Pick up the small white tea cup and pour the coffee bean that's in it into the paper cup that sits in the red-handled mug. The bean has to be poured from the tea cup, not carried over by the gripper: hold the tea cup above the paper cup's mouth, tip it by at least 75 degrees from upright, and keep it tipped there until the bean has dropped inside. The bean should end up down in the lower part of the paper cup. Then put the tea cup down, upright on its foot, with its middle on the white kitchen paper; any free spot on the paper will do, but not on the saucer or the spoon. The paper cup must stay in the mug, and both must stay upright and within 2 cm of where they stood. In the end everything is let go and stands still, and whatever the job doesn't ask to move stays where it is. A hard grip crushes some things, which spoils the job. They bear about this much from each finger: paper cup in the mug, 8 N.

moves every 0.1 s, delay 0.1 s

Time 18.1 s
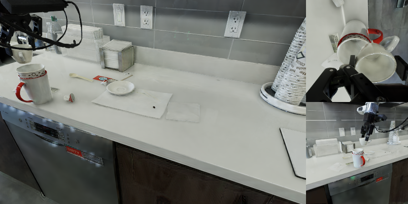C533 R397546387477597512453499411064e380450268

R499498495
R501500498
R502501500
R502502502
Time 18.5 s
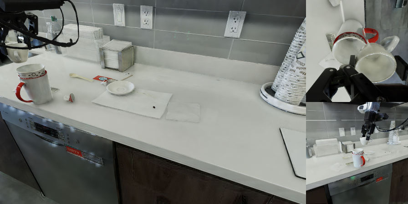C533 R396545385477597512454500411064e380450265

R501501503
R501501503
R501501503
R501501503
R501501503
R501501503
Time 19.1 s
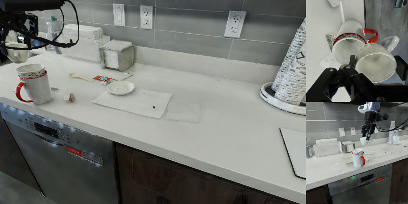C533 R396545385477597512453500412064e380450265

R501501503
R501501503
R501500503
R501499503
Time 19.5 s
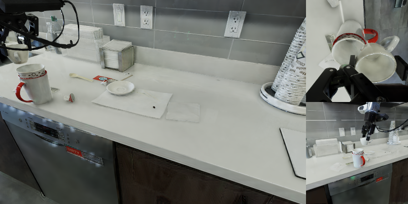C533 R396545385477597511453499412064e380450266

R501499502
R501499501
hold
hold
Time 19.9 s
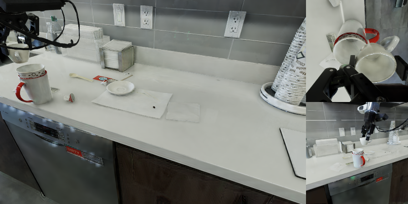C533 R397545385477597512453499412064e380450266

hold
R504499505500499492490
R507498511500498484490
R508499517500497477490
R507500521501497474490
R506503522501497474490
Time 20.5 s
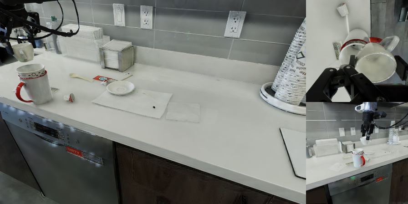C533 R400544388496599510456508411064e379450267

R507506522501497474490
R508508520501497474490
R508509519501497474490
R506510518501497474490
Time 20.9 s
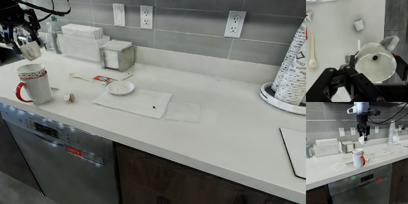C533 R402546394525596511463520409064e378450271

R505510516501498474490
R504510514501498474490
R503509512501498474490
R502508508500498473490
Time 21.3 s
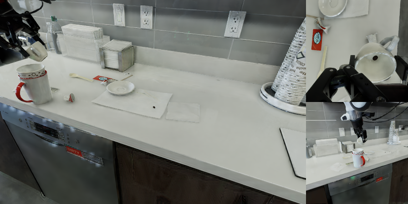C533 R404548398551585514473531409064e378451277

R500506505500499473490
R498504503500499473490
R497502501500499473490
R496499501501499473490
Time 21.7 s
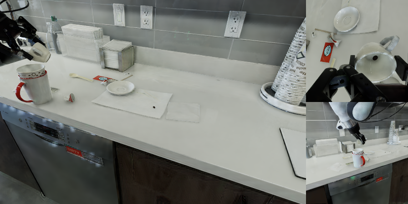C533 R404549400573567516485538409064e377453283

R496497500501499473490
R495496500501500473490
R495495499501500473490
R494496499500500473490
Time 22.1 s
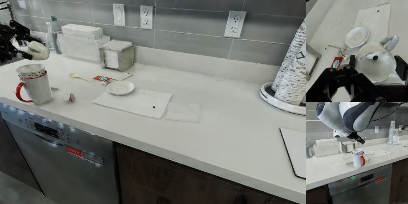C533 R403547400588543518497543410064e376456291

R494497499500500473490
R494499499500501473490
R493499499500501472490
R494501499500501476490
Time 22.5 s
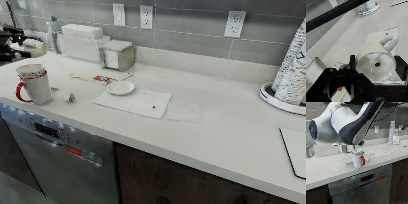C533 R401545400597516519510544411064e374460300

R495502499500501480490
R498503499499501488490
R501501498499502493490
R503499497498502497490
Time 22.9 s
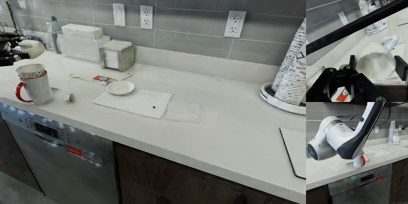C533 R399546400598501520518543411064e372465308

R503497496498502498490
R503498496
R503499495
R502500495
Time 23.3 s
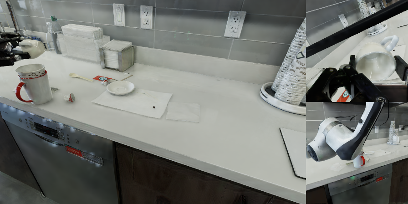C533 R399545400598499519517543411064e372466309

R501501496
R501501496
R500501497
R500501497
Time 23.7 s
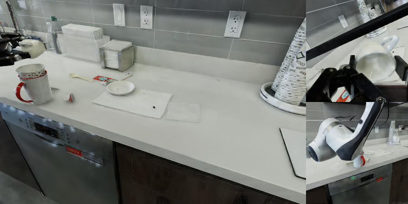C533 R399545400598499518517541411064e372466309

R500501497
R500501497
R501501498
R501500498
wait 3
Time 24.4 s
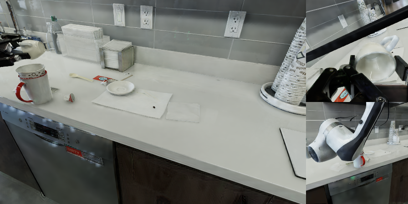C533 R400545400598499518517540410064e372466308

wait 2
R508496500503502508490
R516492500505504516490
R528490501508506523490
R538487503510507527490
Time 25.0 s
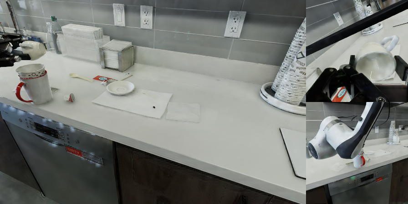C533 R402546399599508514509543410064e374463305

R545489503510507527490
R549492503509506527490
R536496502506503519490
R536500501506503518490
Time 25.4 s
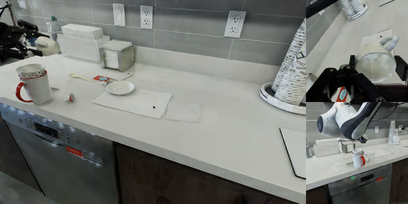C533 R416542399594532508489552415064e378458296

R536504500506503518490
R532505500505502517490
R538504500505502518490
R542504500505503518490
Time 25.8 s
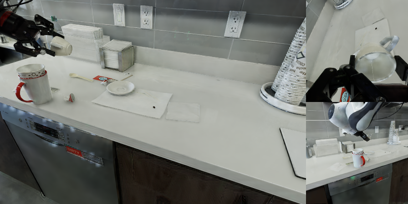C533 R426544400588547506476554419064e381455291

R538504499505502517490
R540505500505503517490
R541507501505503518490
R537507501505502517490
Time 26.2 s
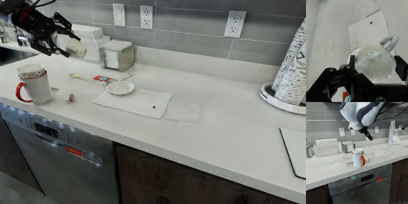C533 R438546399578562504462553424064e384454287

R540507503506502518490
R542507505506503519490
R537506506505502516490
R540507507506503517490
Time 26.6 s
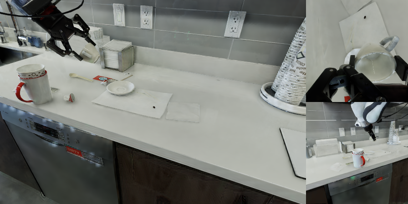C533 R450548398565575505449549429064e387454286

R541511509506503519490
R535512510505502516490
R540516512506503518490
R542519513506504520490
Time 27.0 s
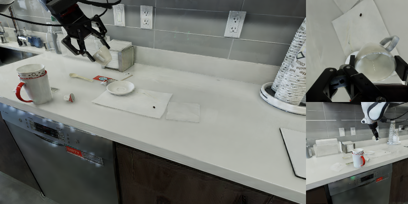C533 R460550397552585506437543435064e391455286

R533517513505502516490
R537518514506503517490
R538521514507503519490
R538524514508504522490
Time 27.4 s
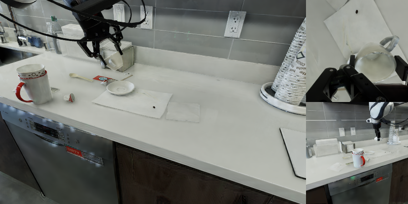C533 R469554397534594509426533441064e397457289

R542526513508505524490
R540528513508506524490
R536529513508506525490
R529530513508505526490
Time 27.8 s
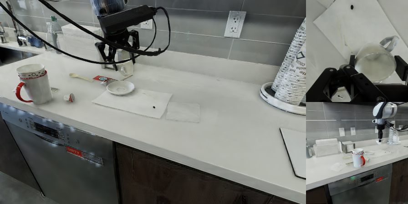C533 R479561397512598516416518449064e406461293

R525529513508505526490
R522536512506503520490
R520543512504502514490
R516544511503500508490
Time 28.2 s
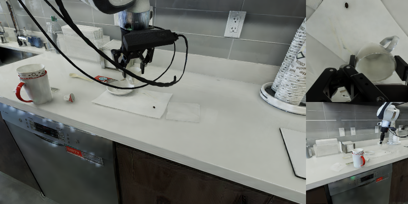C533 R485569398492597522411503455064e415468297

R510543511502499505490
R508538510502499503490
R508535509
R508534508
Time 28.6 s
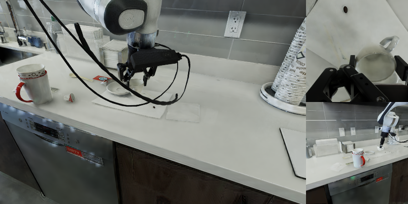C533 R485581399488597522411499455064e420473301

R508528507
R508524506
R508517506
R507511505
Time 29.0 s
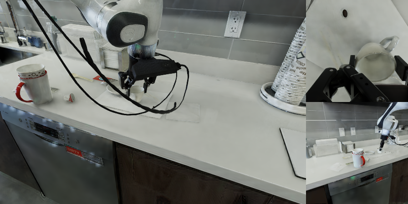C533 R485588400488597522411499455064e422476302

R507507505
R507505505
R507505505
R507505505
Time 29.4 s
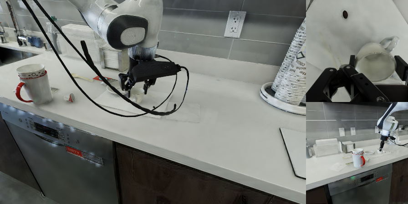C533 R486588400488597522411499455064e423476302

R506505504502500500524
R505505503501500500524
R503503502501500500524
R500502501500500500517
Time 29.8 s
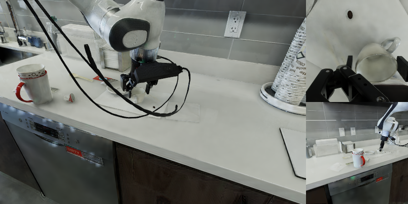C533 R487589401488596524411500455080e424477303

R499500500500500500508
hold
hold
hold
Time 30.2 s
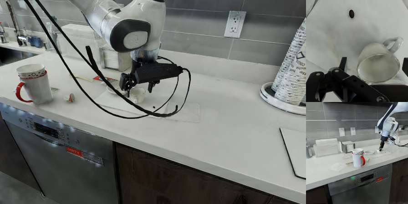C533 R487589401488596524411500455088e424477302

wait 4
R501483495
R504466490
R506445485
R506429479
R502442481
R498462485
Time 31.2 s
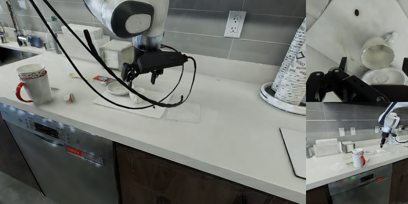C533 R491574399489596525411502455088e422473299

R495485490
R494499493498499502500
R495504494
R498503496
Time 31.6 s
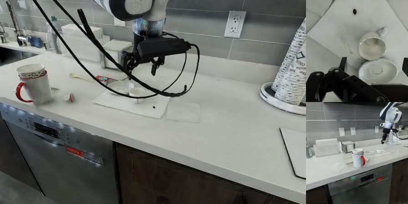C533 R490570397488596524411500454088e420471297

R500501498
hold
hold
R500498501
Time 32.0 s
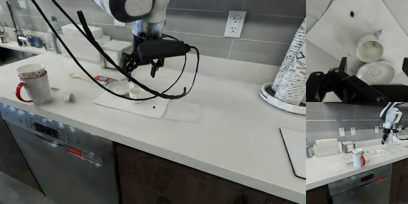C533 R490571396488596524411500454088e420471297

R500498501
R500498501
hold
hold
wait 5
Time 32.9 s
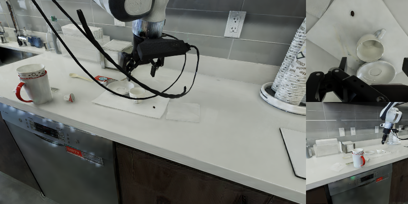C533 R490570396488596524411500454088e420470297

hold
hold
hold
hold
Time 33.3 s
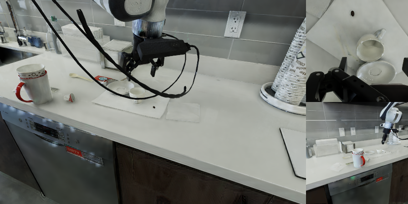C533 R490570396488596524411500454088e420470297

hold
hold
hold
hold
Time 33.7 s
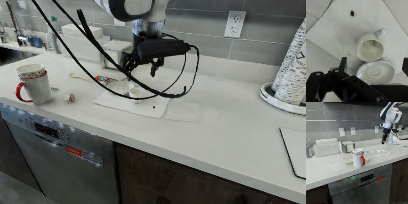C533 R490570396488596524411500454088e420470297

hold
hold
hold
hold
